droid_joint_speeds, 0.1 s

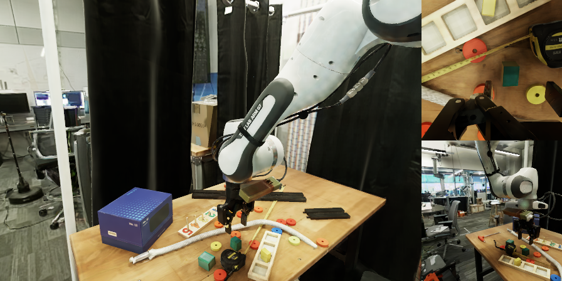R joints 1 17 -5 -132 3 149 0, 526 -42 81, -1 1 -100, 11 99 1, 60. Camera 123 463 531, 69 -68 -25, -70 -71 -1

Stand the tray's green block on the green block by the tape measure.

[0.00, 0.00, 0.00, 0.00, 0.00, 0.00, 0.00, 0.28]
